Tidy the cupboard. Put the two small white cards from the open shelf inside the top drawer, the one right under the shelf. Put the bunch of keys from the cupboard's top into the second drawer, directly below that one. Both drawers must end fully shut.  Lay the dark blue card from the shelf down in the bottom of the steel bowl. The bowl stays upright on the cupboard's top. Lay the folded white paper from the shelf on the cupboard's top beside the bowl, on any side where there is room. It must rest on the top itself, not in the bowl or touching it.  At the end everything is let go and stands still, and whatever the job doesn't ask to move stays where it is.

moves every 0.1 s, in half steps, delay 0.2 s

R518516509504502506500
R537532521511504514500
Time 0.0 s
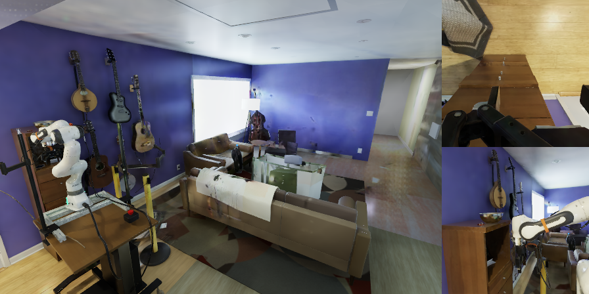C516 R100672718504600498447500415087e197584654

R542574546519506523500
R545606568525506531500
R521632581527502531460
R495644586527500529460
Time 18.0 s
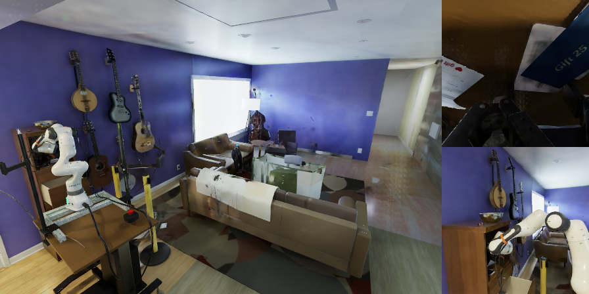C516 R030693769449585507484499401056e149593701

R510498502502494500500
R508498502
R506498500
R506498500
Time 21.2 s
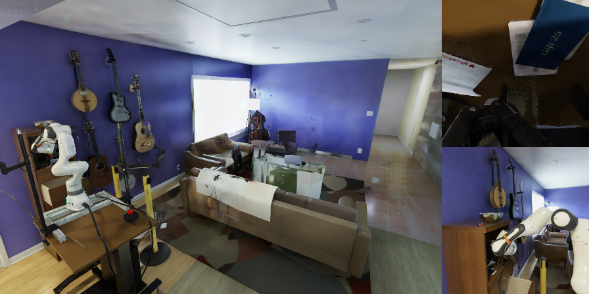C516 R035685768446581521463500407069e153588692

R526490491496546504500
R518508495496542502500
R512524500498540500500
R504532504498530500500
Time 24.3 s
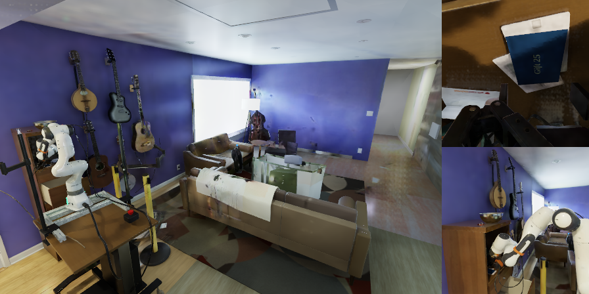C516 R039689767460582541430501428069e152587688

R484524503492500498500
R482524503492500498500
R482524505494498498500
R484520505494496498500
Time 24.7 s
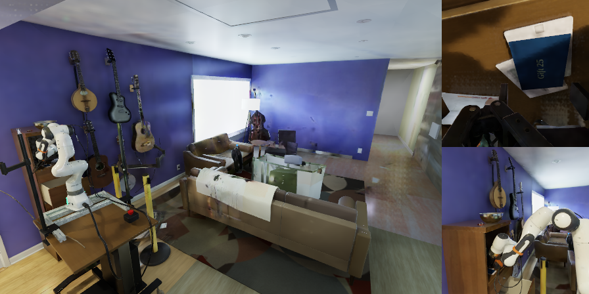C516 R040690767462584540429501430069e152587689

R486516505
R486512503
R488512502
R490512504
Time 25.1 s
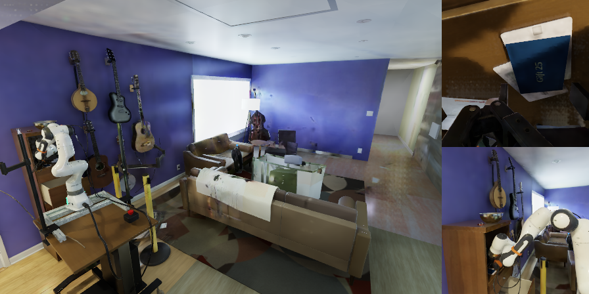C516 R039692767463585539429501430069e151588689

R492510504
R494508506500498500460
R496504504500500500460
R498500502500500502460
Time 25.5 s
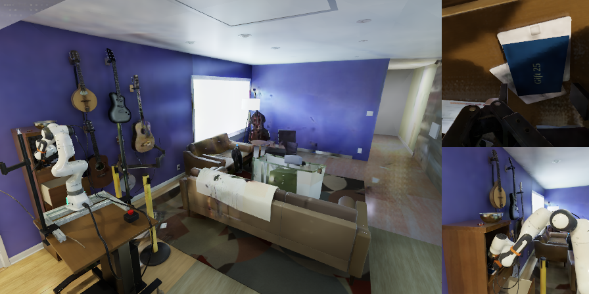C516 R038693767463585537430500429068e150588690

R500500498500500502460
R500502496500500500460
R500502496500500500460
R500502496500500500460
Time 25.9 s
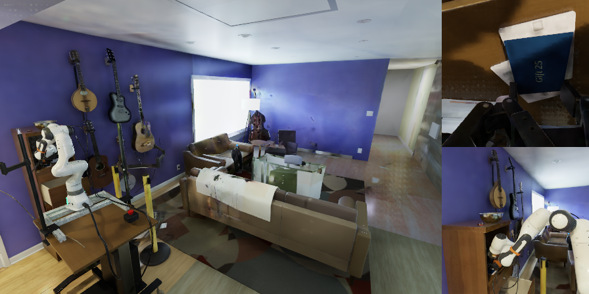C516 R038693768463585537430500429051e150589691

R500502496
R500502496
R500502496
R500502496
R500502496
R500502496
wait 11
R506476498500500502490
R508450498502500504490
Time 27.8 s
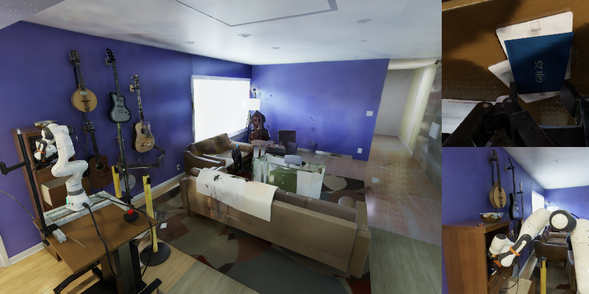C516 R037693768463585537430500429051e150588690

R537412483507502514490
R567374467511502526490
R598346454515504533490
R628332447519504537490
R644330444523504537490
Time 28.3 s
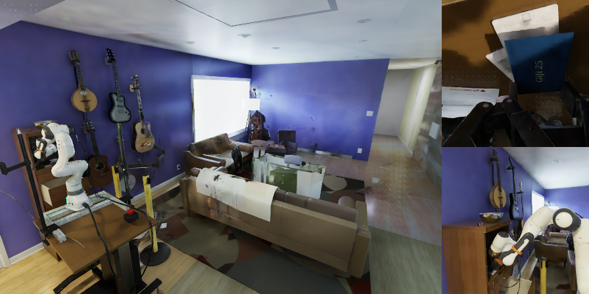C516 R039685765456581539430497429051e155586686

R650332440524504539490
R646334440523504537490
R640334441523504535490
R630328443521504529490
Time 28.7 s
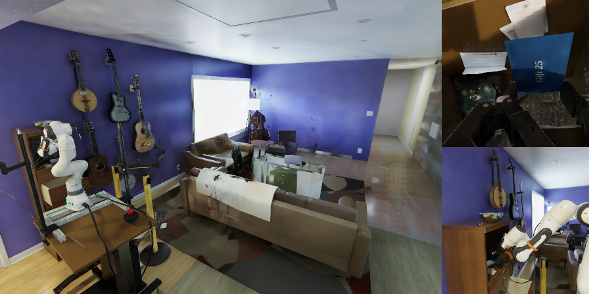C516 R054662758443567547430489430051e175581668

R622324447521504525490
R610318456517506517490
R603316462514506511490
R587312471510508502490
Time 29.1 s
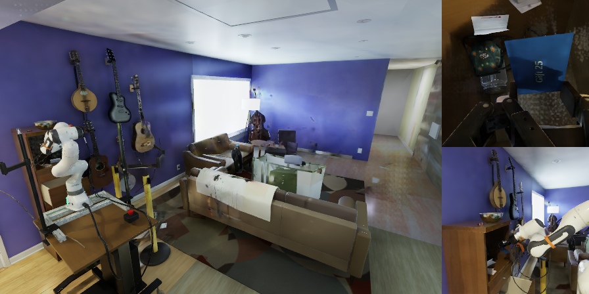C516 R069638750434552554430484431051e198586651

R573308479508508494490
R552300494505508484490
R534296503501508478490
R507298518499508472490
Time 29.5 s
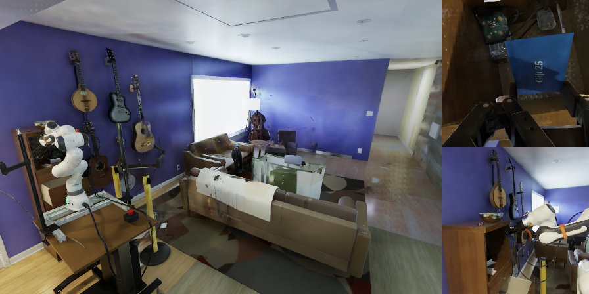C516 R081613746436548560427485434051e213595641

R485300529495508468490
R448318556493504468490
R419332581491500468490
R384374611489492472490
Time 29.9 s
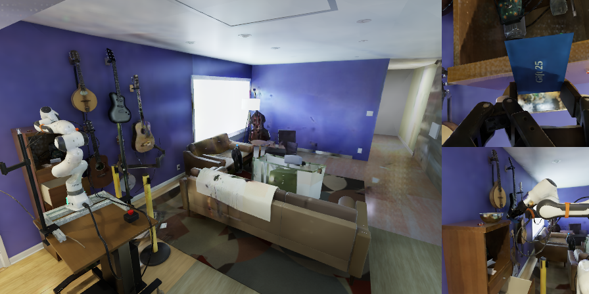C516 R086585747446555564421493439051e211593642

R361408629487488476490
R349448640485484481490
R347472642485480485490
R367502621481478483490
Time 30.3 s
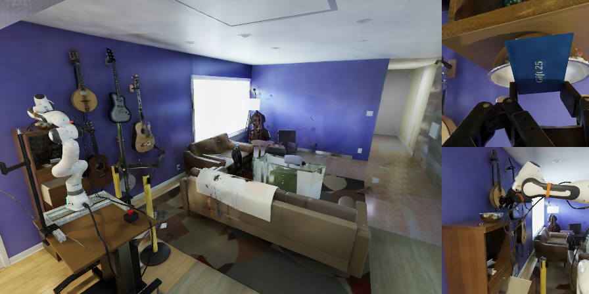C516 R073570760452564560421499438051e191583657

R386522598481474481490
R428546555479474479490
R463562519479474477490
R490558498481478481490
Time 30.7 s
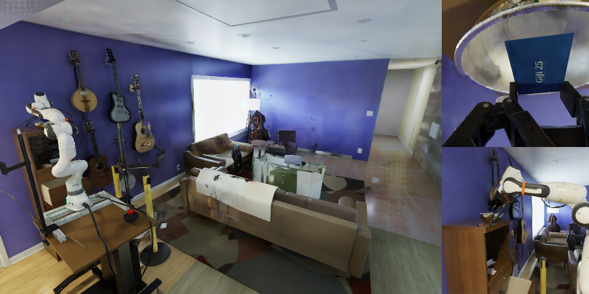C516 R054576777455574550426500433051e169581676

R504546488485482485490
R508532490490486490490
R506528492492488494490
R504524494494488496490
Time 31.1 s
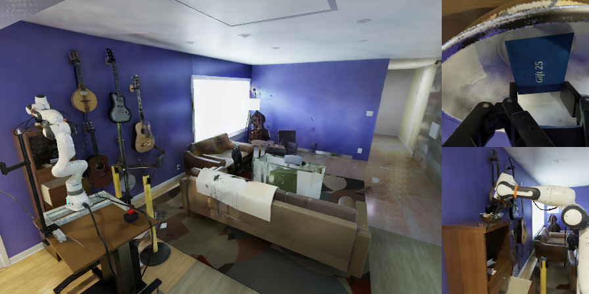C516 R050589779460582540430501429051e161583682

R504522496494488496490
R506508498496490500490
R506496498498490502490
R506488496498490502490
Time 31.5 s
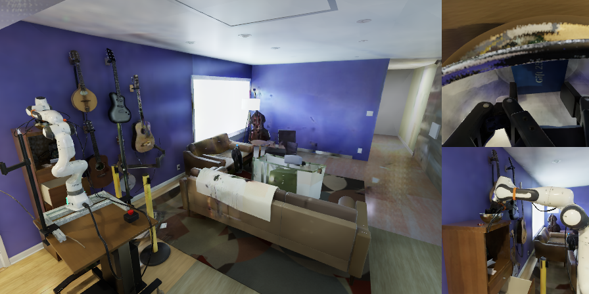C516 R050595779463585537431501428051e160583682

R506488496498490502490
R506488496498490502490
R506488496498492502490
R508488498500492502490
R508488498
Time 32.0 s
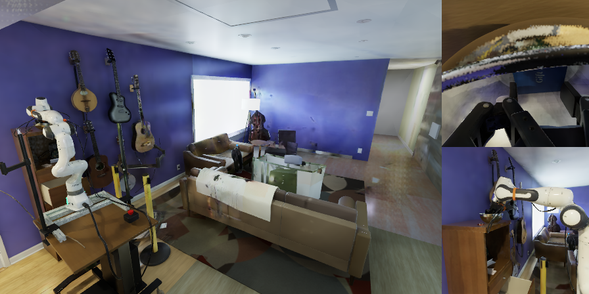C516 R049596779462585536432500427051e160584682

R506488498
R504490496
R502494496
hold
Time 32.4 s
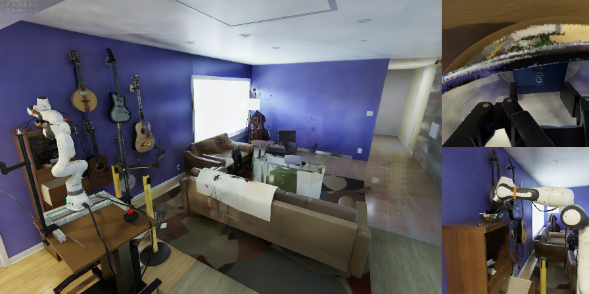C516 R050595779460585535434500425051e161583682

hold
R498504498
hold
hold
hold
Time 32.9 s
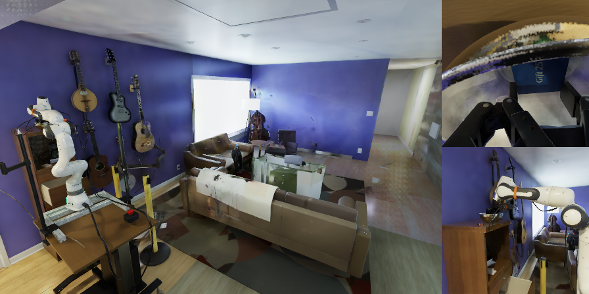C516 R050594779460585535434500425051e161583682

hold
hold
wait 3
R500500500500502500514
R500500500500502500512
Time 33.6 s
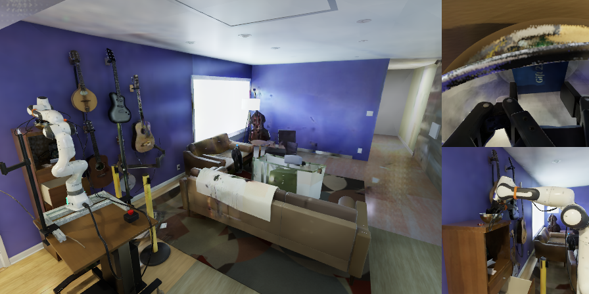C516 R050595779460585535434500425051e161583682

R500500502500502500512
R500500502500502500506
hold
hold
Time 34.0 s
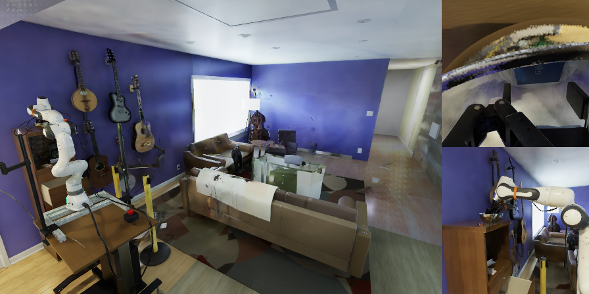C516 R050595778460585535434500425063e161583682

hold
hold
hold
hold
hold
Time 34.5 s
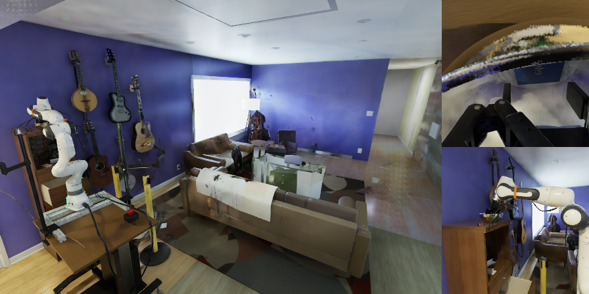C516 R050594778460585535434500425063e161583682

R502474496502500502500
R506448492502502504500
R493406468498512512500
R480372447495522518500
R459356424489530524500
R440356410487536527500
R410396399489536522500
